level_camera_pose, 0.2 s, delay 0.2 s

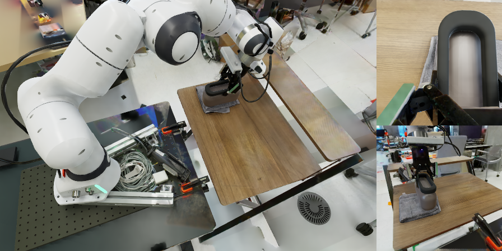R 155 725 711, -47 88 -9, -30 -7 95, 67. Camera 833, 0 82 57, 100 0 0
R539681428453588491470493595067

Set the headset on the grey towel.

R540685429453588492470493595027
